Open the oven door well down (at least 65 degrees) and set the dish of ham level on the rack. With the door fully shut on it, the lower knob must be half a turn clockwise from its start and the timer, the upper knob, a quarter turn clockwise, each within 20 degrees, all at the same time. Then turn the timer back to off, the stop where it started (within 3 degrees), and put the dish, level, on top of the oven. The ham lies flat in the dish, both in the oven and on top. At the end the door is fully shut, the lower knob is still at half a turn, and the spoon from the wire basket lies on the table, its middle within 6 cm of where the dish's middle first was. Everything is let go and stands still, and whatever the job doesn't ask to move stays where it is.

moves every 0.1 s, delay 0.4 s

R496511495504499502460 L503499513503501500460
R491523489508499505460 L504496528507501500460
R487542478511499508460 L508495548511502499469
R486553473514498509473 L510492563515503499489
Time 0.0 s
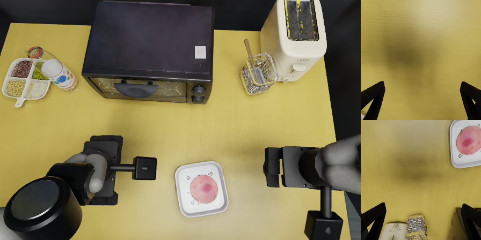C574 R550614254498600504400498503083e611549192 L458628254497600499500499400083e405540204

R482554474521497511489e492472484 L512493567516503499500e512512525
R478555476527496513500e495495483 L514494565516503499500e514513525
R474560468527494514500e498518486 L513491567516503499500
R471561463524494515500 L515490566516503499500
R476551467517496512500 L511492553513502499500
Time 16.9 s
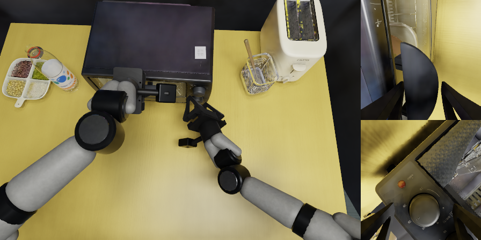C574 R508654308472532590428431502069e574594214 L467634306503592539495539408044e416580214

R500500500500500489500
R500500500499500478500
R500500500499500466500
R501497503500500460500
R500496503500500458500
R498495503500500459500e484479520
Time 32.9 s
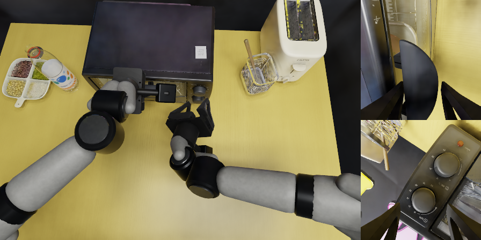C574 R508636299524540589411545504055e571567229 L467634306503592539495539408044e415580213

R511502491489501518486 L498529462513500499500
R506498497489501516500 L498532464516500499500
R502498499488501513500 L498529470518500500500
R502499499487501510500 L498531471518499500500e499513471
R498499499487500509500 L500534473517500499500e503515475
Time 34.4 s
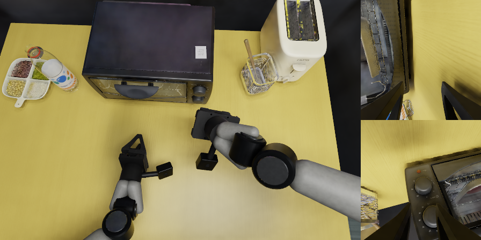C574 R504638294479580556405470507029e585564222 L466665278505544590499590456044e417601180

R463503512 L502501499
R481502506 L504503496
R495501503
hold
R503500502
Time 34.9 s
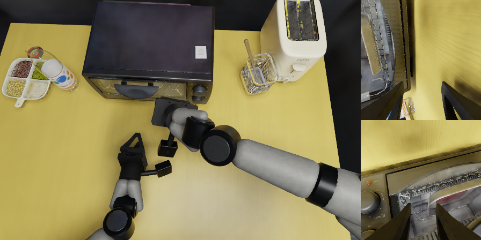C574 R484642301478580555405469506029e572572230 L465663280505542591498591458044e418603178

R503500502
R503500501 L499498502
R502500501
hold
hold
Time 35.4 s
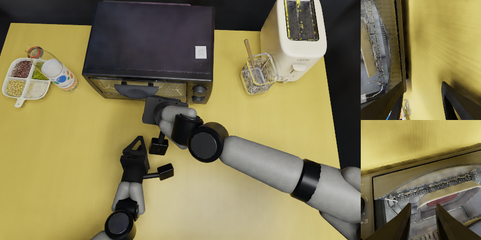C574 R481642301477580555405469506029e568574231 L466664279505543590499590457044e419603177

hold
R512498496
R524496492
R544495485
R556495481
R561494479 Le504504493
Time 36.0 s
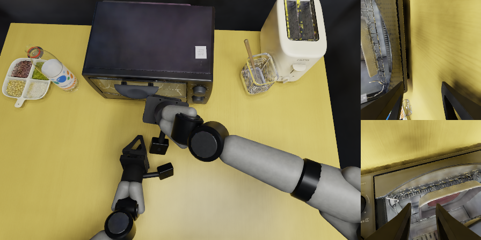C574 R484641300478580555405469506029e573571229 L466664279505543590499590457044e419604177

R562493480 Le505505492
R548494484 L501486497495500500500
R536495488 L501471495490501500500
R516498492 L499448501484501501500
R502498494 L495438506479500502500
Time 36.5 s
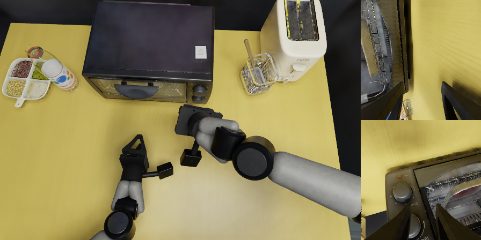C574 R510638291479581555405470507029e588564221 L465663279505544590499590456044e416601178

R496500497 L497431521476501502500e471444550
R495500497 L497435530475501502500e482444559
R496500497 L495440547476500503500
R496500497 L499443558478500502500
R497500498 L501461553483500501500
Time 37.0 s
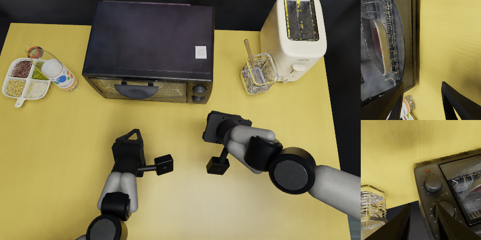C574 R517637289480581556404471508029e594558215 L467642280506570571499571430044e409589187

R497499499 L504471543488501500500
R498499499 L504487522493501499500e511490522
L502495508e504494509
hold
hold
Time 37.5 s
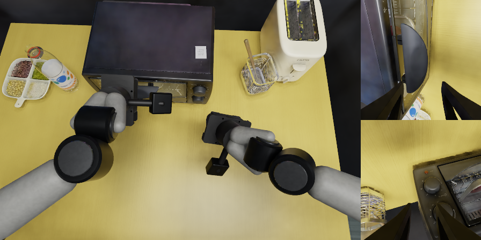C574 R517637288479581555405470508029e594558215 L466620302502591541495541409044e410573210

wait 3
L500509501
L501519501
L501522502
L503521501
L502515502
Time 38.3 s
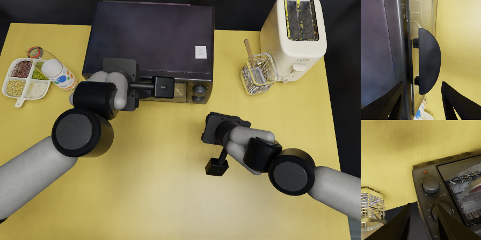C574 R517637288479581555405470507029e594558215 L467620303503592539495539408044e413572215

L501513502
L501512501
L501512502
L501511502
L501511502
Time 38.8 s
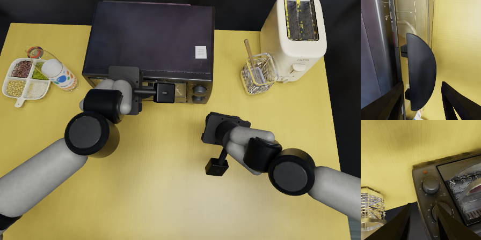C574 R517637288479581555405470507029e594558215 L467629304503592538496538408044e414576214

L502506501
L501504500
L501502500
L501502499
L501502499
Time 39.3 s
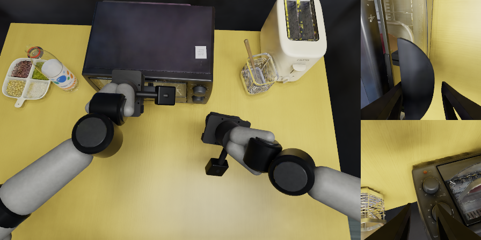C574 R517637288479581555405470507029e594558215 L467634304503592539496539408044e415578214

L501502499
hold
hold
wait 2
L501502495502500500500
L500503491505500500500
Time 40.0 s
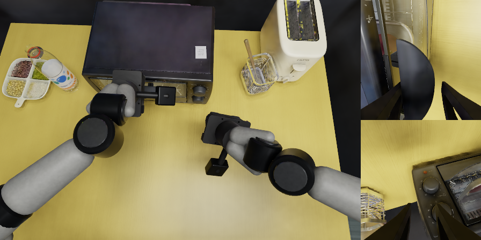C574 R517637288479581555405470507029e594558215 L467634305503592539495540408044e415579213

L500504485506500500500
L498506482504500500500
L498510478507500500500
L498514475511499500500
L498522469514499500500
L497526468515500499500
L497532467515500499500e495513468
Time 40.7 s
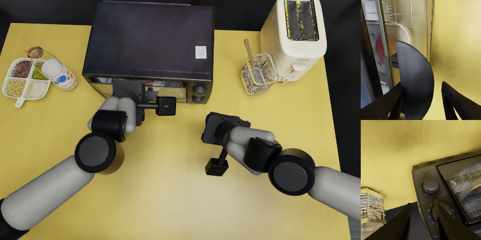C574 R517637288479581555405470507029e594558215 L468635300503586550495550414045e412581207

L497535469515500500500e499514471
L497537473514499500500
L497539475513499500500
R486502505 L496540479511499500500
R472505510 L496540484510499500500
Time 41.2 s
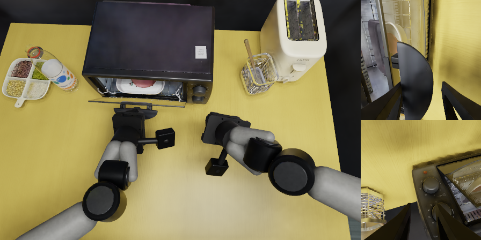C574 R517637288479581555405470507029e593559216 L467644288505562578497578438045e411589192

R457506517 L497538489508499500500
R452507520 L497531493509499500500
R448506521 L497515498506499500500
R447506520 L497506500
R455506517 L496499503
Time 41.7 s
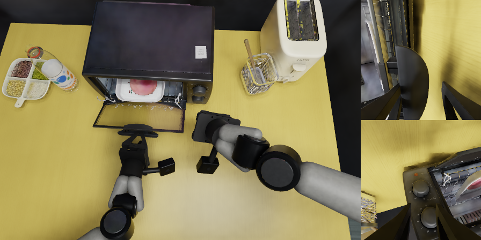C574 R505639292478581555405470507029e586564221 L467662279506546589498589454045e415598183

R463505514 L496499503e503505491
R481503508 L496499503e503505491
R495501505
R504500504 L501498501
R506500504 L501498501
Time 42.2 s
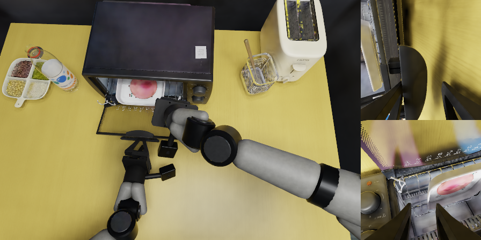C574 R482642300477580555405469506029e571573230 L466665279505542590498591458045e419603180

R506500504
R506501504 L500498501
R505501503 L499498501
R503502501
R503501501
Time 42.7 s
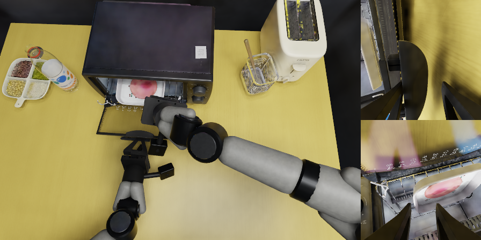C574 R481641301477580555405469506029e568574231 L466665279505543590499590457045e419604178

hold
hold
hold
hold
R499504510
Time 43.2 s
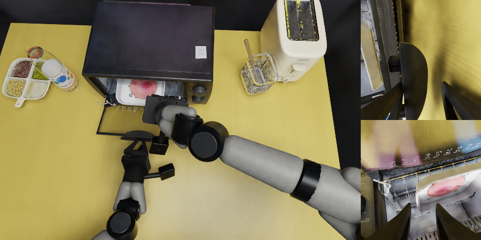C574 R482642301478580555405469506029e567574231 L466665279505543590499590457045e419604178

R499509520
R497512523
R490511516500499502500
R489511510
R491512507
R492511505
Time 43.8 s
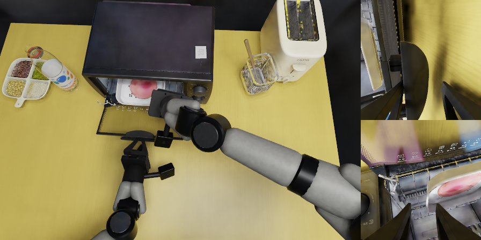C574 R485646309481581556404472508029e564575232 L466665279505543590499590457045e419604178

R492510505
R492505503
R493500500
R494500497500499501470
R495500497500499501470
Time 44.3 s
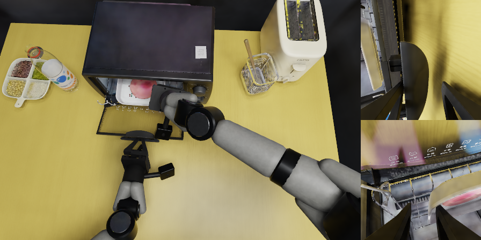C574 R484652313481581556405471508029e559577233 L466665279505543590499590457045e419604178

R495500498500499501484
R496500498
R496499498
R496499499
R497499500
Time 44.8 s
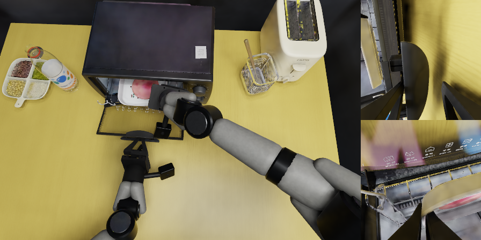C574 R483652314480581556405471508004e557578233 L466665279505543590499590457045e419604178

R497499500
R499493497
R500487494
R500490494
R505495501
R507499504
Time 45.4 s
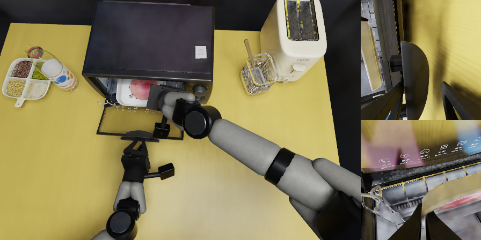C574 R482652313479580555405470507004e557578233 L466665279505543590499590457045e419604178

R506499503
R504499502
R503499502
R502499502
R502499501
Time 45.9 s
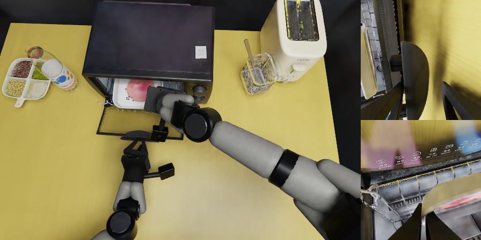C574 R481649311478581555405469506004e559577233 L466665279505543590499590457045e419604178

hold
hold
hold
hold
hold
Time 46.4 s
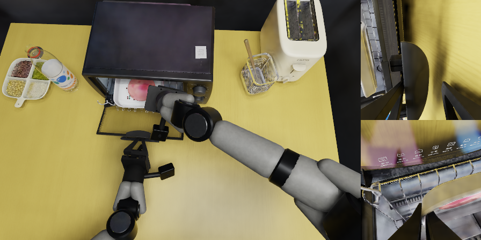C574 R482649311479581555405470507004e560577233 L466665279505543590499590457045e419604178

R499496488
R499493476
R501491463499500500496
R507490460
R514487455 Le504504492
R518485453 Le505505491
R521478455 L502502499
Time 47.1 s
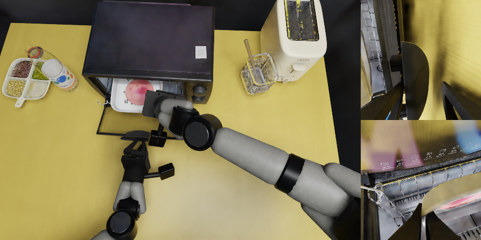C574 R480645301478581555405469508004e567576230 L466665279505543590499590457045e420604177

R523471460 L502501500
R524457477 L500500501
R524448491e528470489
R524447513e522469492
R523450527 Le504504492
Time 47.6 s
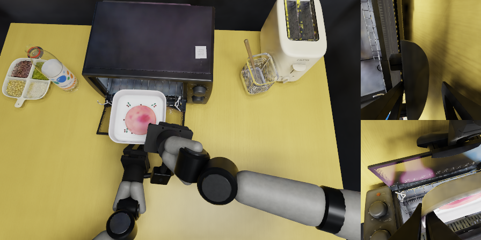C574 R487633277478581554405469508004e581569224 L466665279505542590499591458045e420605176

R519471544 Le504504491
R514487556
R508500562
R503502559 L499498501
R500501556
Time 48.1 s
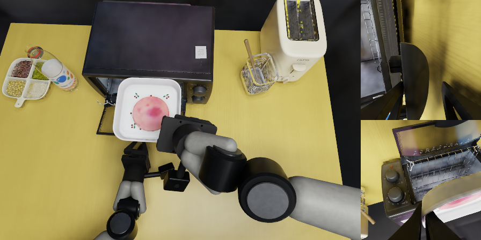C574 R498613288480581555405471509004e587558223 L466665279505543590499590457045e421606175

R500499555
R498504547e472511517
R496507542e471512515 Le503503493
R495512532 Le504504493
R495517523
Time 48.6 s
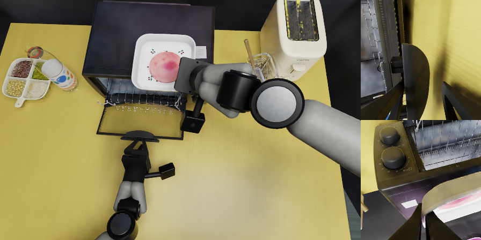C574 R503615314481582554405471510004e580558229 L467665279505543590499590457045e422606174

R496515512
R496511506
R495506501
R496502501
R499499501501500501522
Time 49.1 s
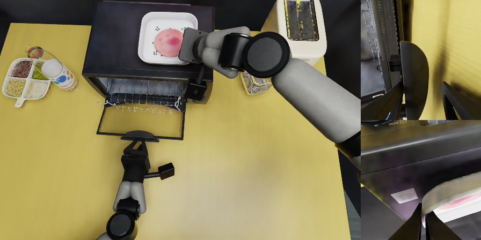C574 R505620330481581555405471510004e570561235 L466665279505543590499590457045e422607173

R499499501501500500522
R500500501500500500518
hold
hold
hold
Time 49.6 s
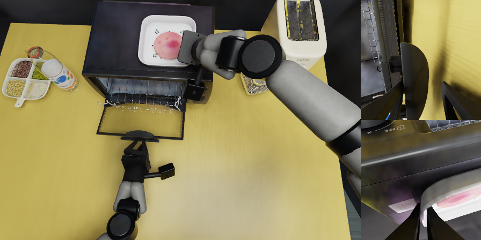C574 R503621330480581555405470509023e568563236 L466665279505543590499590457045e422607172

hold
R502491498 L500488503495500500500
R505482496 L500477505491500500500
R513474496500508503500 L498466510489501501500
R524472501499516506500 L498460516490501501500
R537481507497531512500 L499458522487500501500
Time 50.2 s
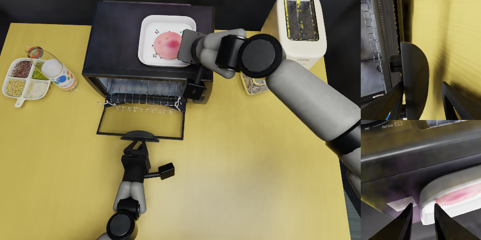C574 R503621330480581555405470509025e569562235 L467664279505546589499589454045e421605174

R544490510495542516500 L498459525485500501500
R544503507493545519500 L498460529484500501500
R540508505493543521500 L497462532483500501500e490470549
R535512505495541525500 L499467533482500501500e496471552
R530516504496539528500e495538491 L498467538483500502500
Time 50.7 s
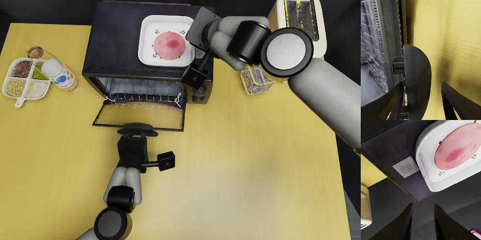C574 R516607333491579561426453549025e576564231 L467649284505571570497570429044e414596185

R524527501497536532500e489546488 L500474538486500501500
R515533499499534535500 L500479538489499500500
R514535500500534535500 L500487529495499500500
R514535500500534536500 L500490521499500500500
R513532501501533536500 L500495515
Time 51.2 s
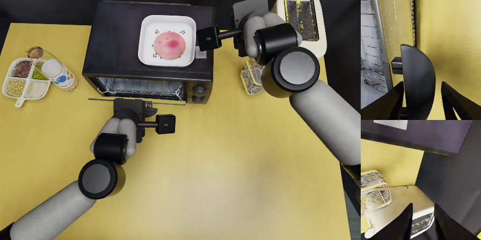C574 R535612337496578562503438578025e574580226 L467637298503590544495544410044e414587204

R512533501501533536500 L500497514499499500500
R508529500500527530500 L500497509
R503524499500521524500 L499498505
R498513499499511513500 L499498503
R496505499499503505500 L499499503
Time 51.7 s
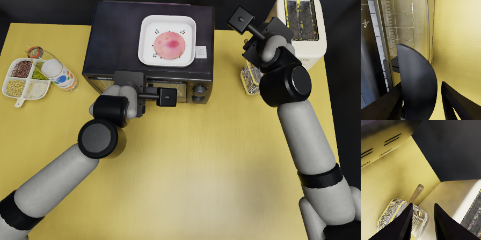C574 R546624339491570571572455553025e563598221 L468635306502591540495540409044e418585212

R496502499 L499499503
R496500499 L499498503
R496500499 L499499503
R496500499 L499499503
R498501499 L499499503
